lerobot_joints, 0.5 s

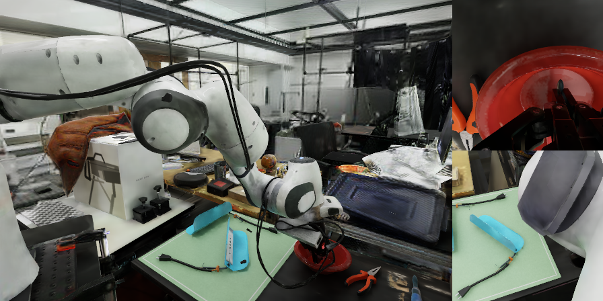R joints -22 81 15 -62 -31 153 -1, 754 -150 35, 21 -6 -98, -7 99 -8, 6. Camera 146 -540 552, 55 80 -23, 82 -57 -2
{"j1.pos": -22.3, "j2.pos": 80.6, "j3.pos": 14.8, "j4.pos": -62.2, "j5.pos": -30.7, "j6.pos": 153.0, "j7.pos": -0.8, "grip.pos": 7}

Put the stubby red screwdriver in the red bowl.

{"j1.pos": -22.5, "j2.pos": 81.8, "j3.pos": 16.0, "j4.pos": -59.3, "j5.pos": -28.7, "j6.pos": 150.3, "j7.pos": -3.1, "grip.pos": 0}
